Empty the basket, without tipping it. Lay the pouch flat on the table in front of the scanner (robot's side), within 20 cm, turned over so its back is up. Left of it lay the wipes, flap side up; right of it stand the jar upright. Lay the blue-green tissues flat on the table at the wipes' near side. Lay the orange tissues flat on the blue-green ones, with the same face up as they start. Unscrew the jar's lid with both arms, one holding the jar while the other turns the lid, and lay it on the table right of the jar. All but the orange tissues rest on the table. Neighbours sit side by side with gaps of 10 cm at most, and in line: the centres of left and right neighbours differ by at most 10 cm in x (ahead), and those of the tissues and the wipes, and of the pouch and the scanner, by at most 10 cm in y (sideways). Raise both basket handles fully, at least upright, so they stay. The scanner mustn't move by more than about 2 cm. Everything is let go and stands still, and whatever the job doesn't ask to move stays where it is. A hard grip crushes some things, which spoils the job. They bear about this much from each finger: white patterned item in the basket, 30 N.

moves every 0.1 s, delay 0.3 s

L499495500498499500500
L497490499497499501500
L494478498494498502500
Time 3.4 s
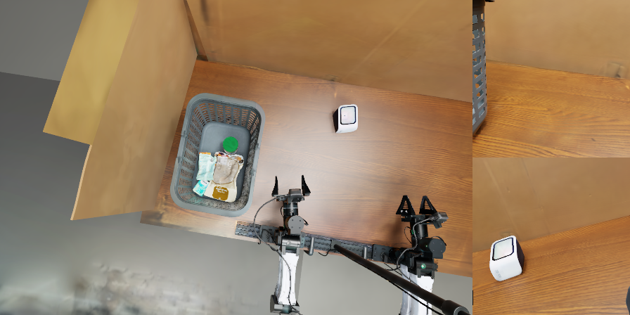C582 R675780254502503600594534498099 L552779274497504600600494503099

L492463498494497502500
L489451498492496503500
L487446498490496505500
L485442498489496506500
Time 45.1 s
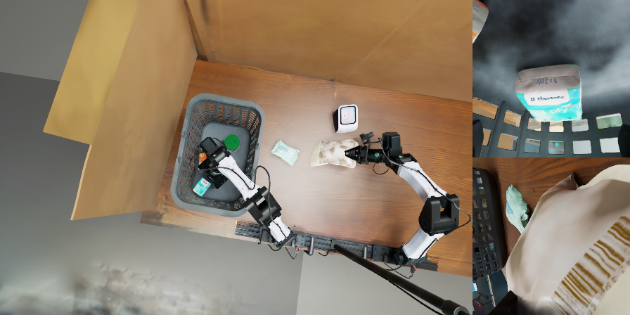C582 R618810300415551512550586489036 L467809271460584464572505431080

R500504501 L494521490
R500507501 L496519492
R503510500500500500511 L497514494
R506512498500500500511 L497512495
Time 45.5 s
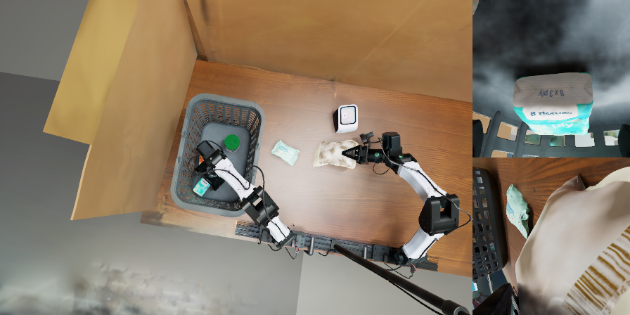C582 R618810300415551512550586489049 L464814269460584464574506433080

R512512497499500500505 L497510496
R517511496 L498509496
R523508495 L500506497
R526507493 L501504498
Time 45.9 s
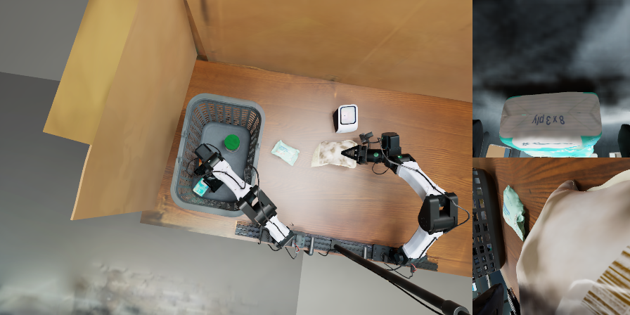C582 R619813300415550513549586490060 L462818267461584464575506434080

R527505493 L501503499
R527503493 L501502500
R526500493 L501502500
R526497495503498500500 L501502500
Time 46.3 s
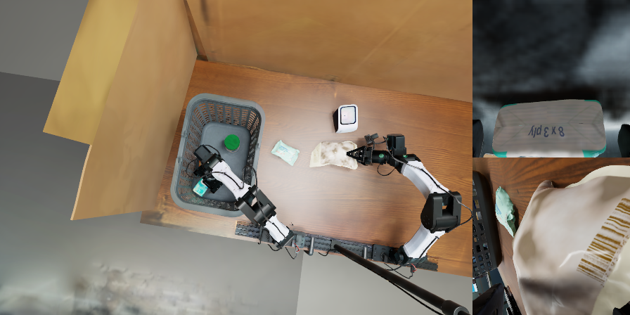C582 R627815299415551513549586488060 L462819266461584463574506433080

R524490497504498500500 L500502500500500499495
R522484500505498500500 L500501500500500500495
R518475504506498500500 L500500500500500500492
R516468506507498500500 L500500500500500500492
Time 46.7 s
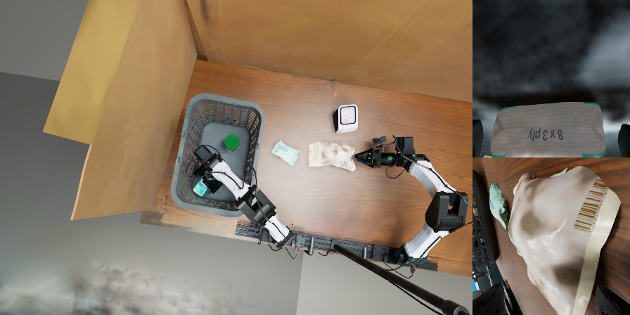C582 R636816296415551512549586486060 L462820266461584463574505433079

R513463507508499500500 L500500500500500500492
R512459508508499500500 L500500500500500500492
R509457507508499499500 L500500500500500500492
R507455509510499499500 L500500500500500500492
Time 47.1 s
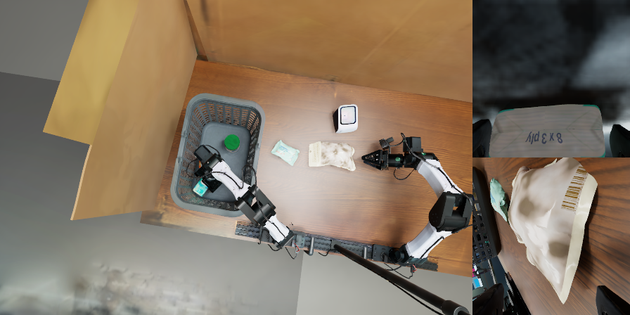C582 R642813294414551510549586484060 L462820266461584463574505433069

R504461508510499499500 L500500500500500500492
R503469508509500499500 L500500500500500500492
R502475506507500500500 L500500500500500500492
R502477506506500500500 L500500500500500500492
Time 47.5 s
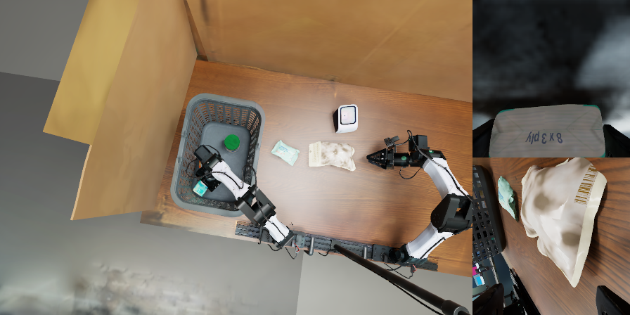C582 R644807294414551509549586484060 L462820266461584463574505433057

R502477506507500499500 L500500500500500500492
R502477506507500499500 L500500500500500500492
R501480505506500499500 L500500500500500500492
R501486503504500500500 L500500500500500500495
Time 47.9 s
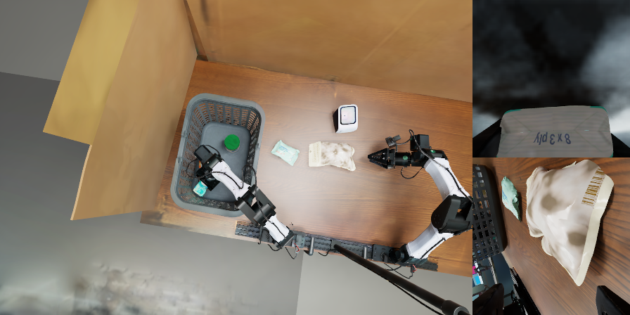C582 R645806295414551509549586486060 L462820266461584463574505433047

R500495501 L500500500500500500506
hold
hold
hold
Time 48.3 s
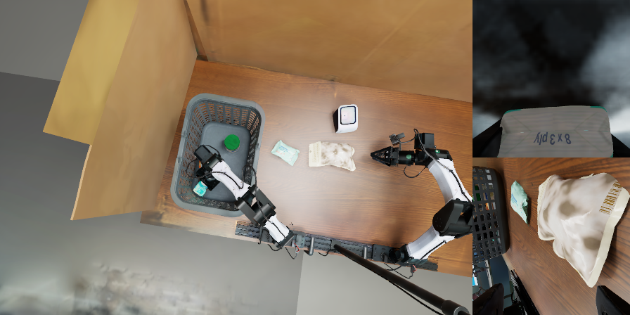C582 R645800296415550513550586491060 L462820266461584463574505433047

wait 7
L499487504502500501500
L498473507503500502500
L500462511504501503500
L500452516505502504500
L502439517508505505500
L503429519511508506500
L508418517512511505500
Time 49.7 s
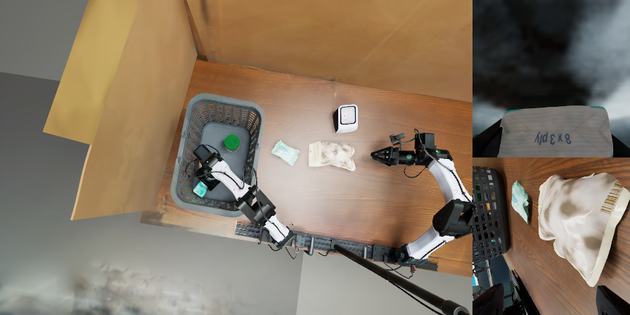C582 R645800296414550513549587491060 L463817265463584461574501433047

L512413514512514504500
L517411512512516503500
L521411511512518502500
L529411511512519503500
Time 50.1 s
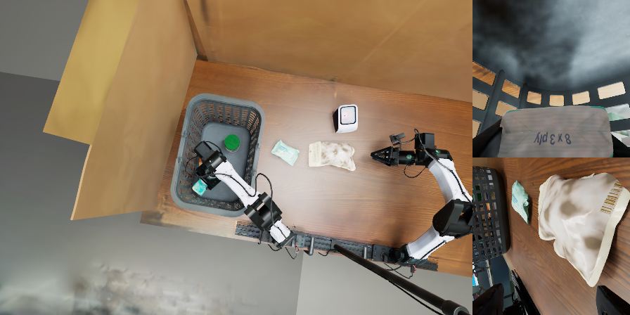C582 R645800296414550513549587491060 L464799267459585467570506429047

L536413512513521504500
L549421511513523505500
L558429510512523505500
L570442508510524505500
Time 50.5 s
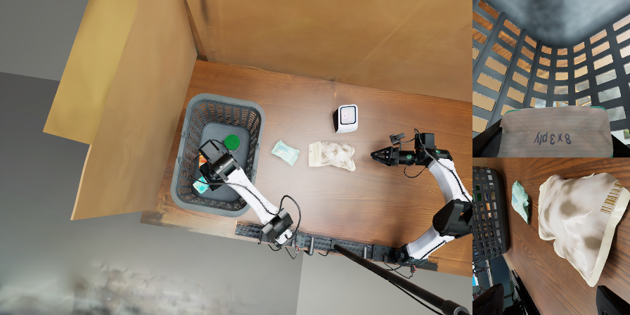C582 R645800296414550513549587491060 L471774268454587480558511419047

L576452507509524506500
L579466503508523506500
L578478498506522505500
L572490495505519505500
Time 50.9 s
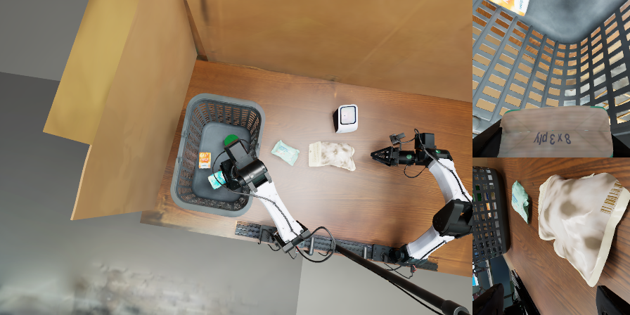C582 R645800296414550513549587491060 L490754272448585499535520408047

L567498494505517505500
L559510494504515504500
L552518495503514504500
L544534498501512503500
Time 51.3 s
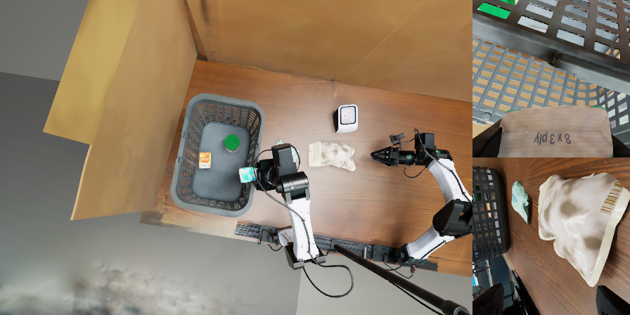C582 R645800296414550513549587491060 L517749274447583518504524403047

L539545501500511502500
L532558500498510501500
L528563500497510501500
L526566499496510501500
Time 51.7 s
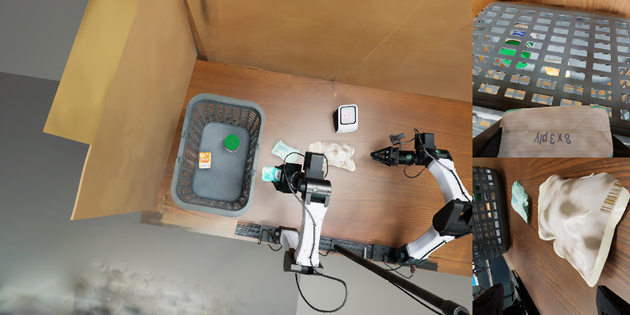C582 R645800296414550513549587491060 L536760274449581527483521404047

L525567499495511501500
L523570498494511501500
L521573497493512501500
L517565495493511501500
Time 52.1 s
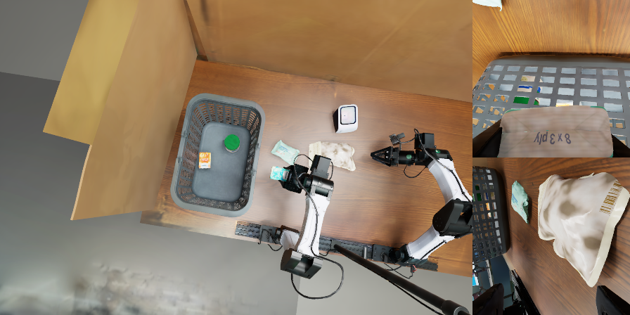C582 R645800296414550513549587491060 L546784276451582530470516406047

L513557494492511501500
L510545495494509501500
L507537495494508500500
L505528496496506500500
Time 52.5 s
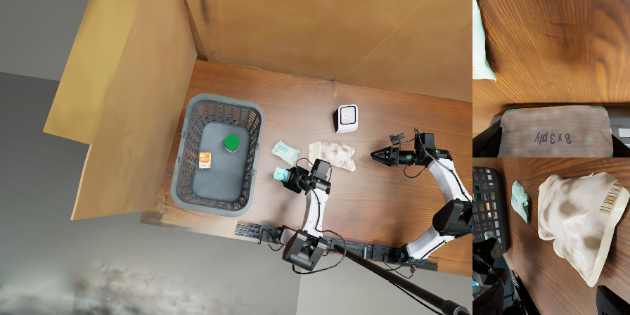C582 R645800296414550513549587491060 L552808276453583530460510409047

L505523497498504499500
L505517497499503499500
L504514497
L505508498
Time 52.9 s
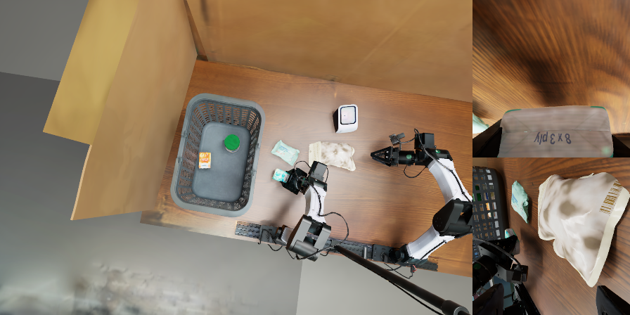C582 R645800296414550513549587491060 L553821276454584529454506411047

L505503499
L505500500
L505500500
L505500500
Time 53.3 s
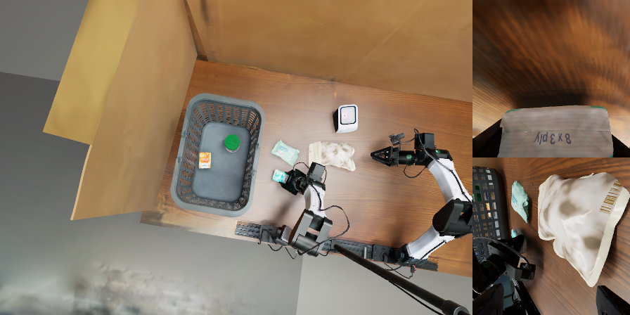C582 R645800296414550513549587491060 L553825275454584529453505412047

L505500500
L504500500
L503500500
L502499500
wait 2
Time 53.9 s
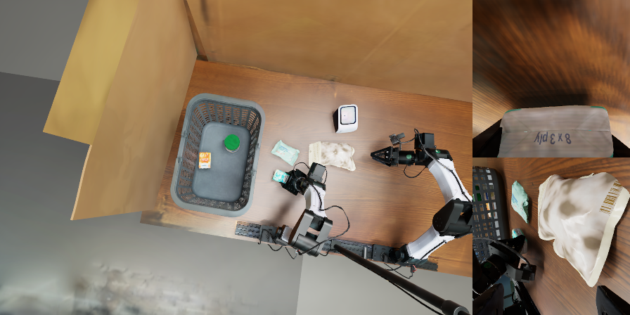C582 R645800296414550513549587491060 L554826275455584529452505412047

hold
hold
L500498500500500500530
L500498500500500500530
L500498501500500500516
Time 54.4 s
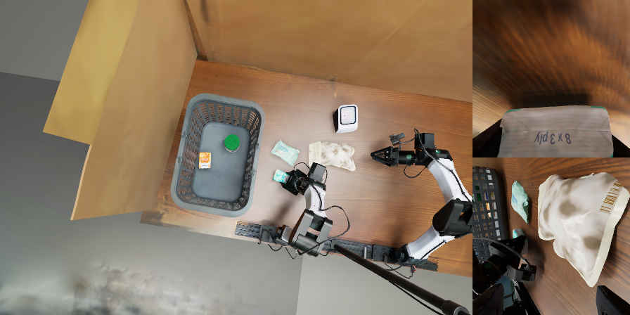C582 R645800296414550513549587491060 L554826275455584529452505412047

hold
L504488503502500499500
L507478506504500498500
L511464506506498497500
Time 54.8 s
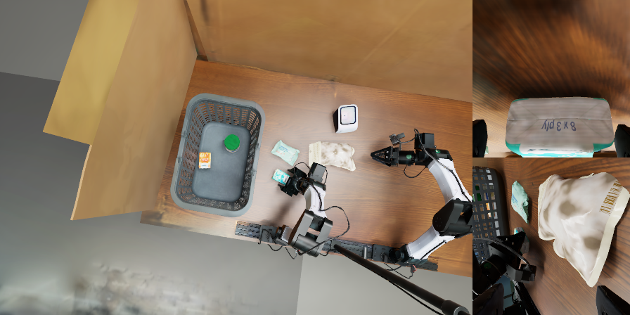C582 R645800296414550513549587491060 L554826275455584530452505412076

L513456505508495496500
L506448506516480492500
L499443509525466488500
L485436513532454485500
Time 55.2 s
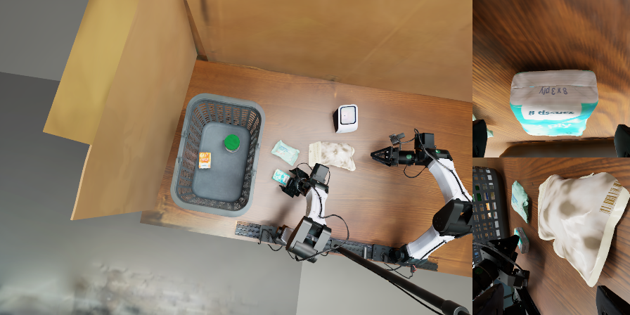C582 R645800296414550513549587491060 L555820274455584530451504413076

L473432516535447484500
L465429517536444484500
L462428518537444485500
L459427516537445485500
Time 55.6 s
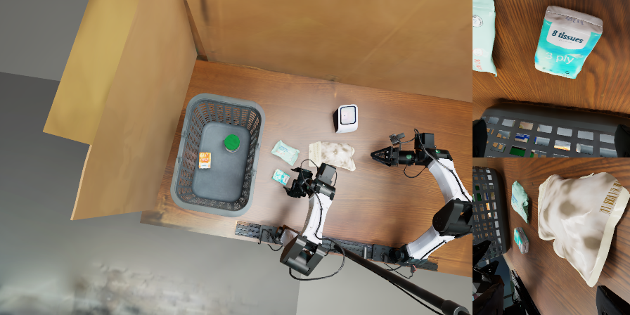C582 R645800296414550513549587491060 L554800273455583532479525406076

L456426515538445486500
L453427513538446486500
L450429512538446487500
L445436511537445487507
